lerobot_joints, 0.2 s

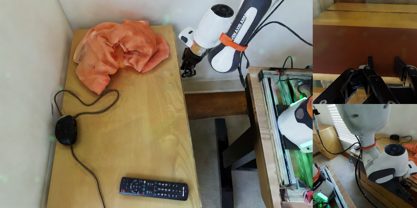R joints -55 35 13 -143 -18 188 -36, 403 -266 -56, 24 -1 -97, -16 99 -5, 35. Camera 483 290 695, 4 -45 -89, -100 -8 0
{"j1.pos": -55.1, "j2.pos": 34.6, "j3.pos": 13.4, "j4.pos": -143.3, "j5.pos": -18.3, "j6.pos": 188.4, "j7.pos": -36.0, "grip.pos": 42}

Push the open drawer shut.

{"j1.pos": -53.1, "j2.pos": 35.3, "j3.pos": 13.5, "j4.pos": -140.9, "j5.pos": -17.2, "j6.pos": 187.6, "j7.pos": -34.9, "grip.pos": 41}
